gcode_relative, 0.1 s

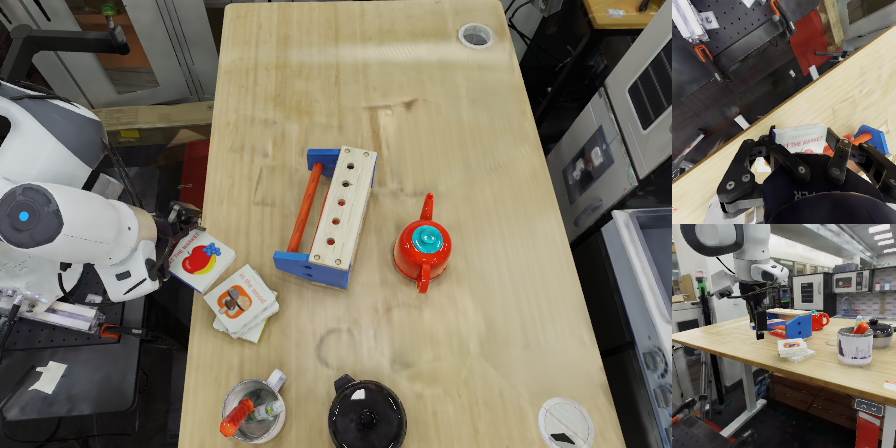R 353 -55 100, 20 29 -94, 53 77 35, 86. Camera 588 -392 848, 3 45 -89, 100 -6 1

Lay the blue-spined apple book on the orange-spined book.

G91 G1 X5.1 Y-13.7 Z-1.5 A-0.3 B0.2 C-1.8 S45.9
